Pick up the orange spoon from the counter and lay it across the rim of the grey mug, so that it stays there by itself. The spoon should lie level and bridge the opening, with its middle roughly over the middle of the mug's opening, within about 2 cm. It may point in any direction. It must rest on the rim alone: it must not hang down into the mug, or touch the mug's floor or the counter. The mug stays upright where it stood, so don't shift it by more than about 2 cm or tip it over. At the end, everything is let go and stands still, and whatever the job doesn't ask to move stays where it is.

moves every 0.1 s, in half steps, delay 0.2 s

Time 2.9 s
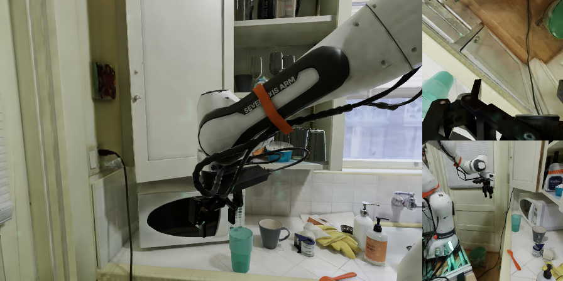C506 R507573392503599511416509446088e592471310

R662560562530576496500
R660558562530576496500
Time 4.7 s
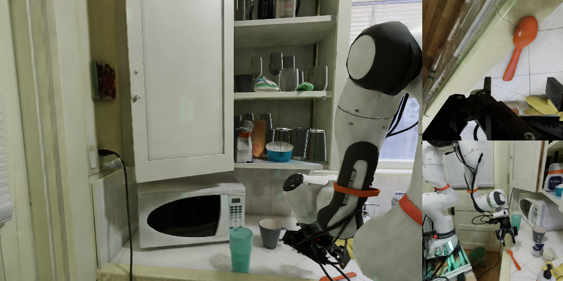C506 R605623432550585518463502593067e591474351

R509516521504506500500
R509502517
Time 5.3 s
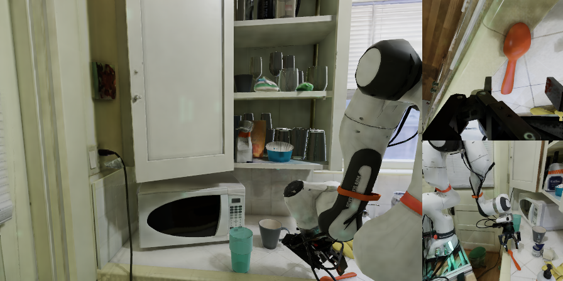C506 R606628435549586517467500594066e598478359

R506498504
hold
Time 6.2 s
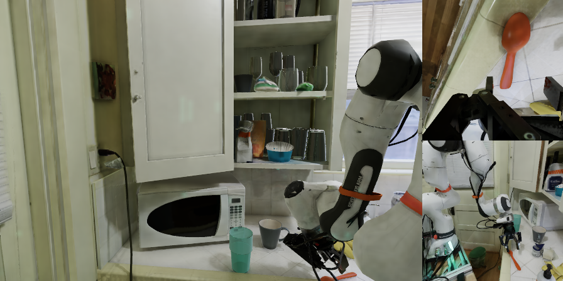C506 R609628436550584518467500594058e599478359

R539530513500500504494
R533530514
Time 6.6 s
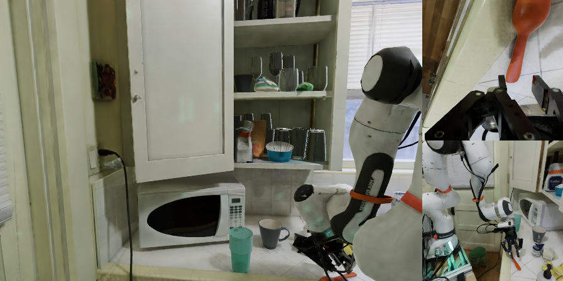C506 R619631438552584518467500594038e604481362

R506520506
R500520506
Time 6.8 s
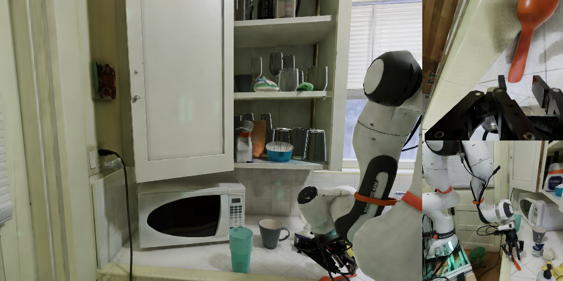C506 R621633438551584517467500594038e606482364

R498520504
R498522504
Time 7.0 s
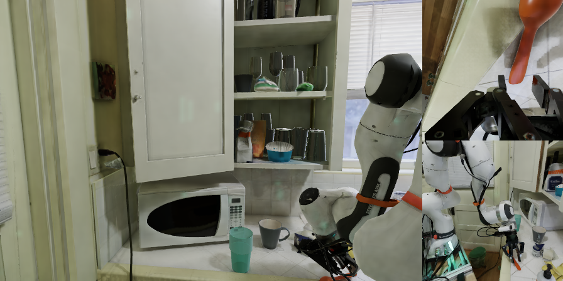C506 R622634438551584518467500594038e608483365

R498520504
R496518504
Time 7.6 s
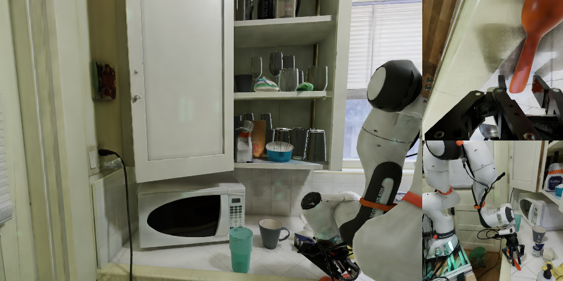C506 R622638439550585518467500594038e610485367

R494500502
R494500502
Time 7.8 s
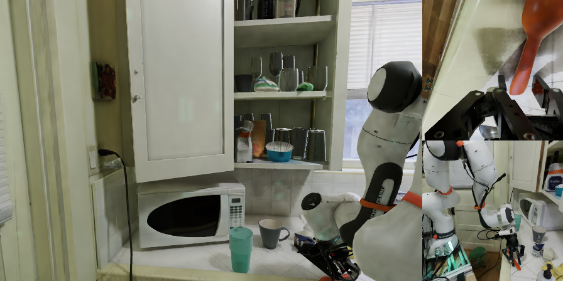C506 R622639439550585518467500594038e611486368

R494500502
R494500500
R496500500
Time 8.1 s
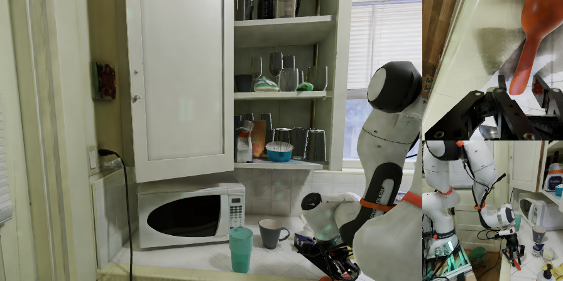C506 R622639439550585518467500594038e611486368

hold
hold
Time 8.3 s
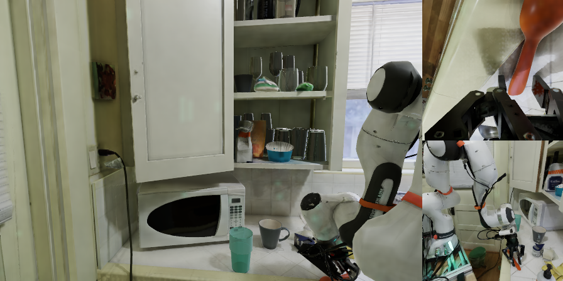C506 R622639439550585518467500594038e611486368

hold
hold
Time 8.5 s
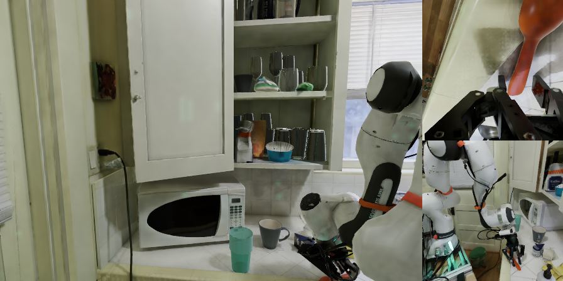C506 R622639439550585518467500594038e610486368

R498500498498500500463
R498500498498500500462
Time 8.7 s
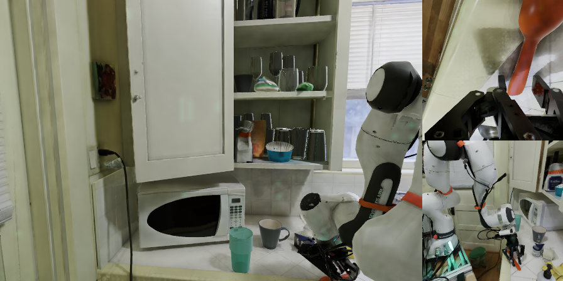C506 R622639439550585518467500594038e610486368

R498502498498500502465
R498502496498500502475
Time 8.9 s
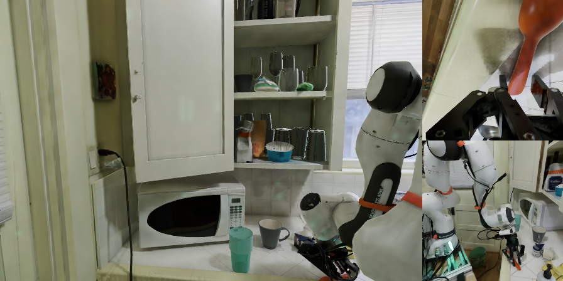C506 R622638439550584518466500594025e610486368

R498502496498502502481
R498502496498502502481
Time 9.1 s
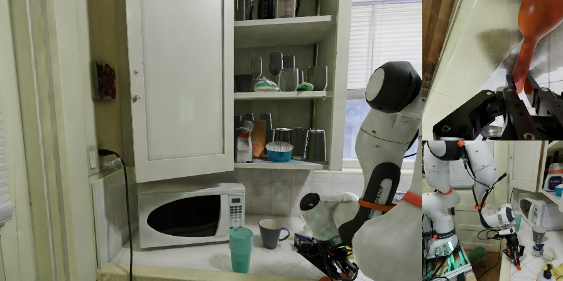C506 R622638439551584518466500594019e610486368

R498502496498502502481
R498502496
R498502496
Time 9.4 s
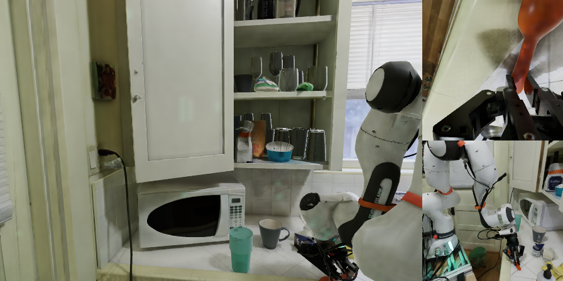C506 R622638439550584518467500594019e610486368

R498502496
R498502496
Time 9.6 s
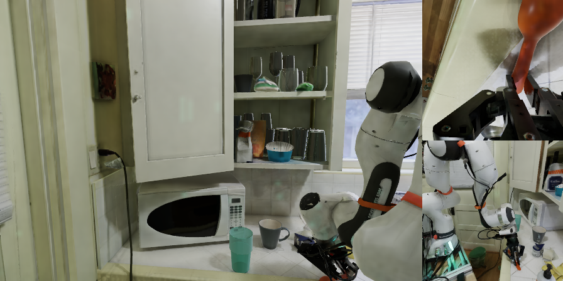C506 R622638439550585518468500595019e610486368

R494488504
R487474509
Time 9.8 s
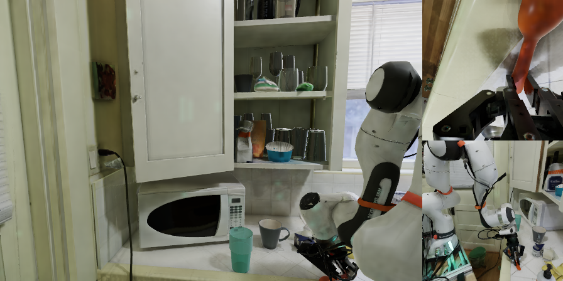C506 R622638439550585517468500595019e610486368

R470438528
R457400547
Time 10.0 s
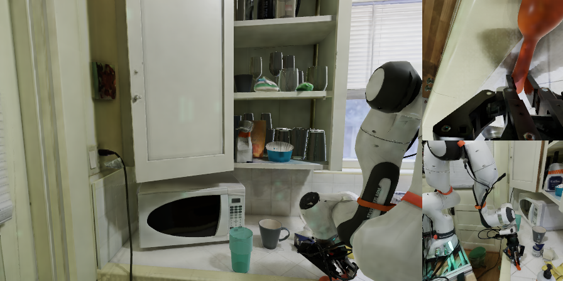C506 R621638439550585516468500595019e610486368

R445368573506484494490
R440348586509474491490
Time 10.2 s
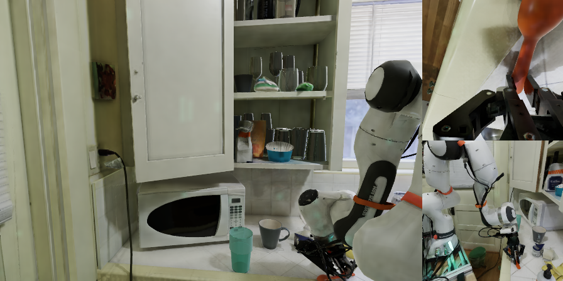C506 R619637440548587514469502595019e609485367

R434356594509466489490
R428370598509462487490
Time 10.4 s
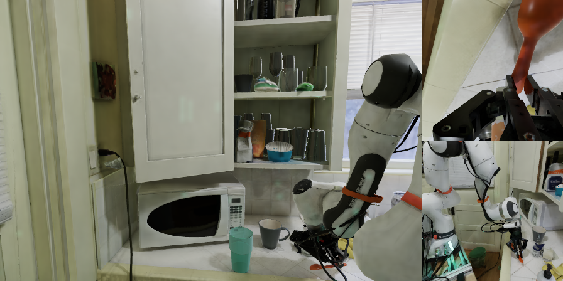C506 R614629446547587516466501594019e604482364

R419396605509460489490
R411420613507460488490
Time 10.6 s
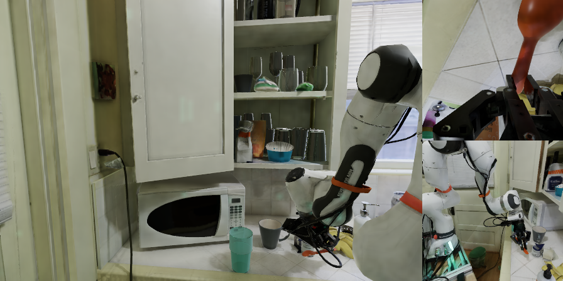C506 R606617455546586523456499590019e598479360

R406446620505460490490
R404468626505460490490
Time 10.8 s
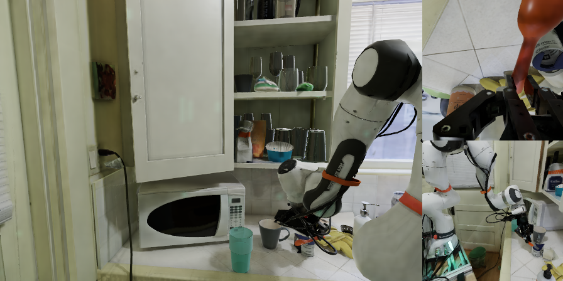C506 R599611462545584530447498585019e595478360

R404486630503462490490
R405498634505462490490
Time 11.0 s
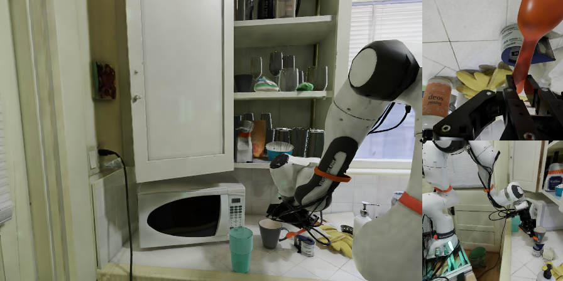C506 R593608468543584534440498580019e595478361

R420504627505466490490
R435506616505470490490
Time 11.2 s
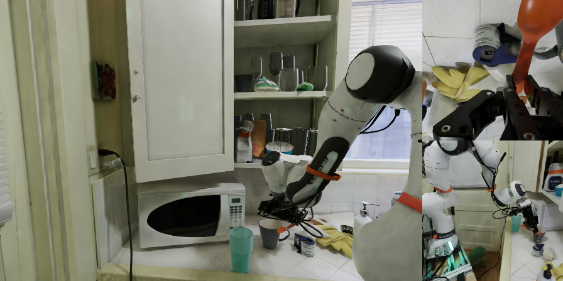C506 R584607476540583539432498574019e595481365

R458502594505478490490
R475496575505484490490
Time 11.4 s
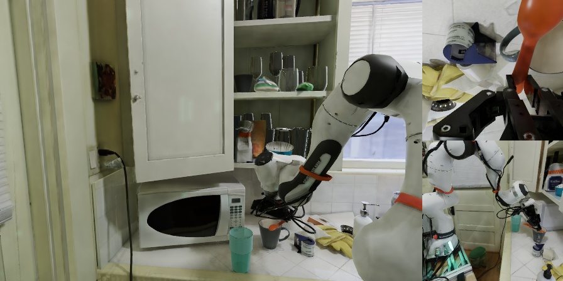C506 R577607484537583542426498567019e596484371

R491492552505490490490
R502486536507494490490
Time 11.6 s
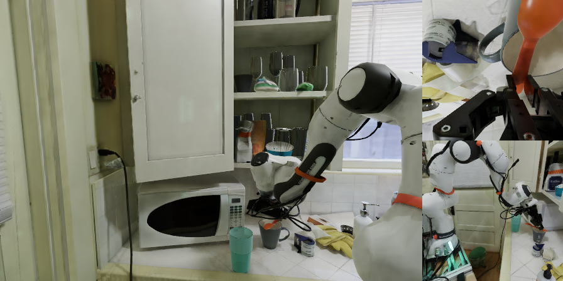C506 R572609490534583544422498563019e597488376

R506484526507498490490
R509482523507498490490
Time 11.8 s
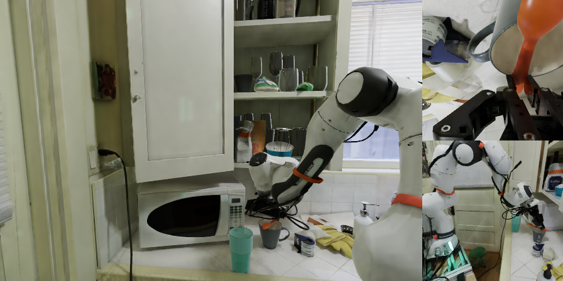C506 R571610492533583545421498561019e597489377

R509482521507498490490
R511482521507498490490
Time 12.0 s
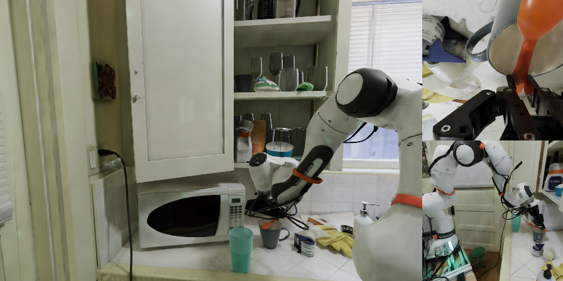C506 R571610492533583545421498561019e597490378

R507486516504500492490
R503490510
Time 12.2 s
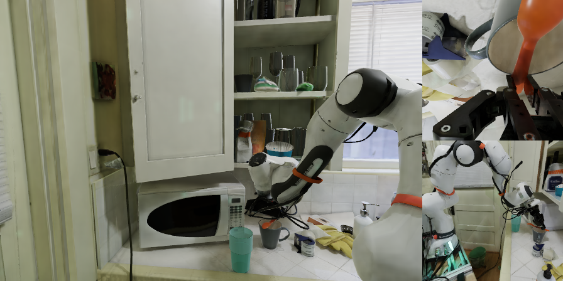C506 R572609493535582546420500561019e597490378

R502496506
hold
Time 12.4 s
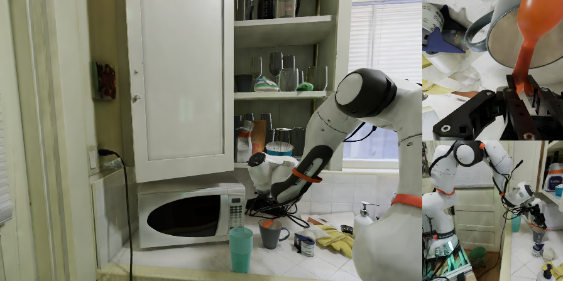C506 R572607494536581547420501560019e597490378

hold
hold
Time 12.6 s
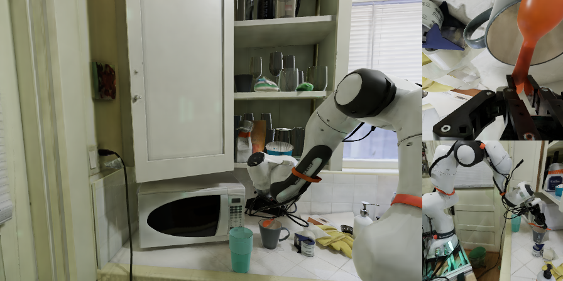C506 R572607494536581547420501560019e597490378

hold
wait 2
R496508502
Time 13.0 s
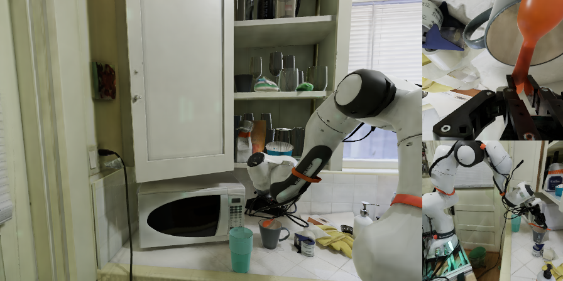C506 R572608495536581547421501561019e597490378

R494516504
R492522505
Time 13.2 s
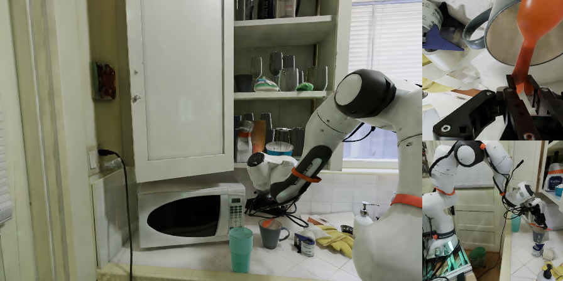C506 R572608495536581547421501561019e597490378

R490524507
R489522509
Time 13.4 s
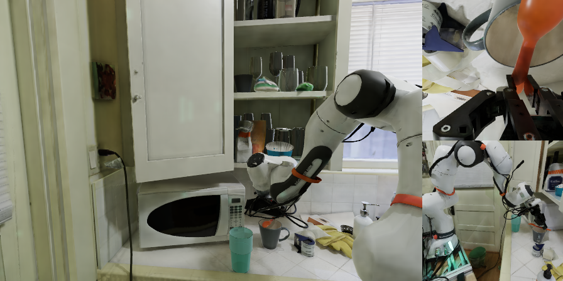C506 R572609495536580547421500561019e597491379

R492516507
R494514508
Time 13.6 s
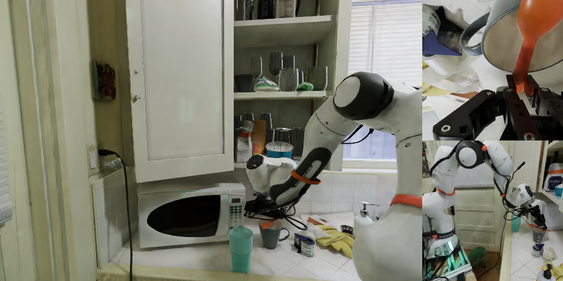C506 R571611495536581547421500561019e597492380

R498514506
R498512504
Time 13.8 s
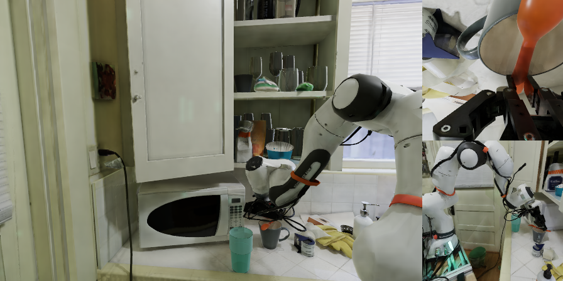C506 R571612495536581547421500561019e597493381

R498510502
R498506502
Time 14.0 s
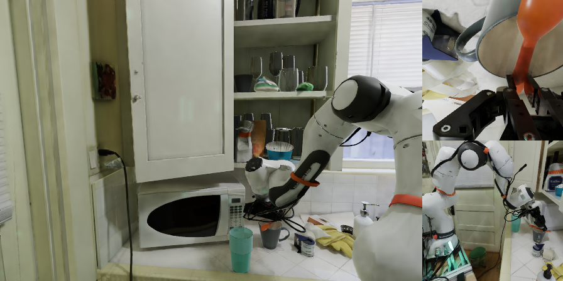C506 R571613496536581547421500561019e597493382

hold
hold
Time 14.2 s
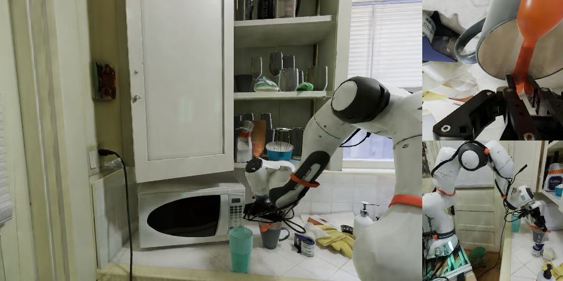C506 R571613496536581547421500561019e597494382

hold
hold
hold
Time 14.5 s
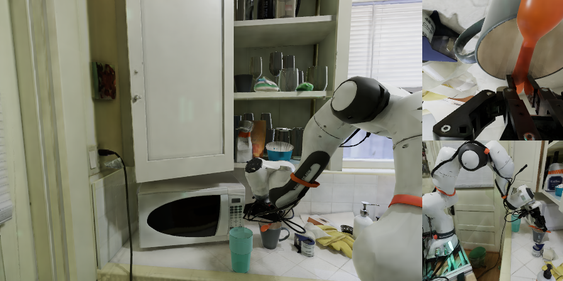C506 R571613496536580547421500561019e597494382

hold
R498502500500500500514
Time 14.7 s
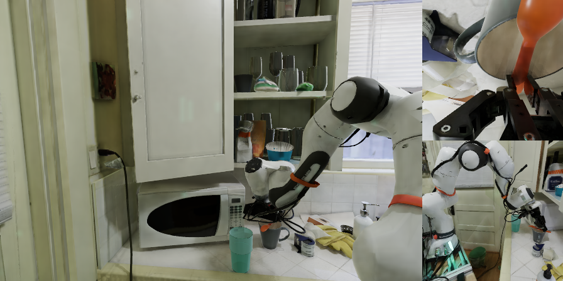C506 R571613496537580547421500561019e597494382

R498502498500500502509
R498502498500500502509
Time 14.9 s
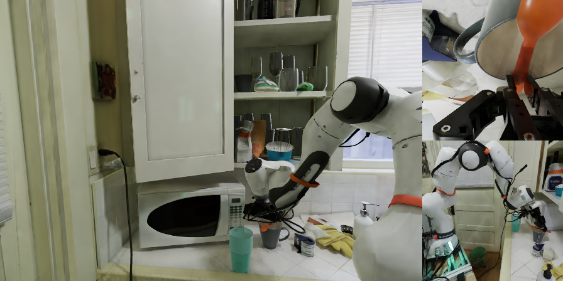C506 R571613496537580547421500561019e597494382

hold
hold
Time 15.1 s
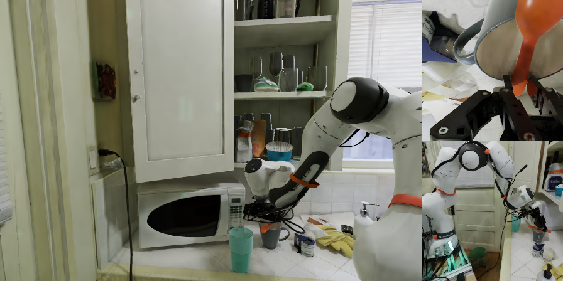C506 R571614496536581547421500561028e597494382

R500496500
R500496500
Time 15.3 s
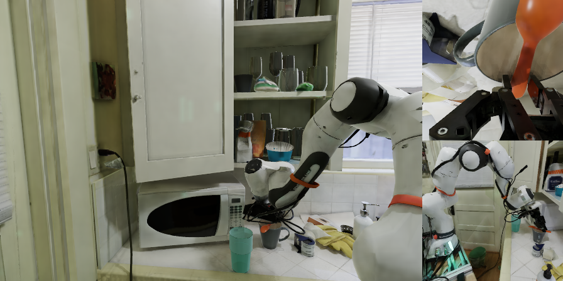C506 R570614496536581547421500561028e597494383

R500496500
R500496500
R500496500
R500496500
R497484492
R491474483
R487452451500500500510
R481436419500500498510
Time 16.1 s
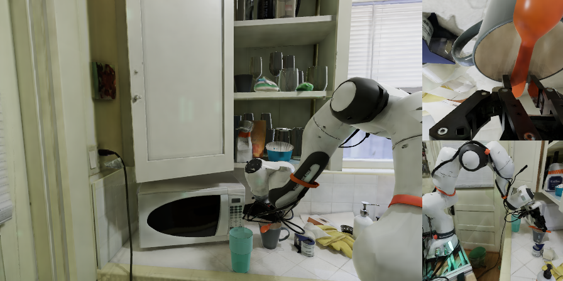C506 R570613496536581547421500561028e597494382

R485434395498502498522
R493436385498502498514
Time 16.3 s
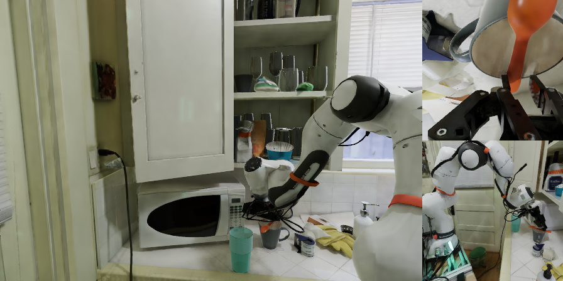C506 R568610494535580548420498560038e595491379

R504450400498504498527
R511464417496504498517
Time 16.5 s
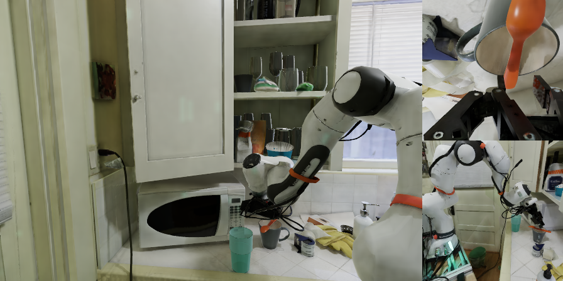C506 R566607490534580549420498560044e594488376

R514480441496504498514
R511492459496504498508
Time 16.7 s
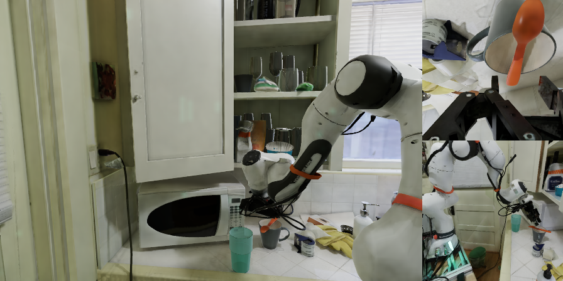C506 R565602483535580549420498560059e591483369

R508498470
R506500476
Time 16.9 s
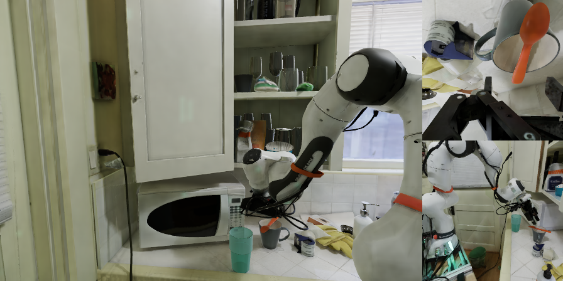C506 R566601481536580549420499560066e590481367

R505500480
R505498480
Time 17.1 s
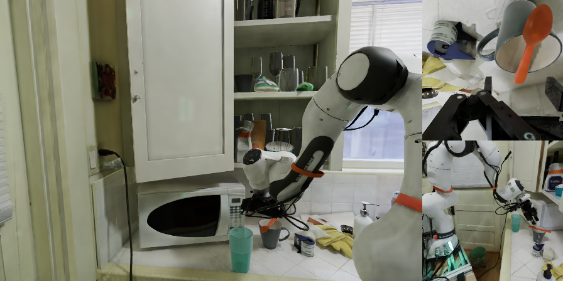C506 R566601481536580549420499560066e590481366

R505496484
R503496488
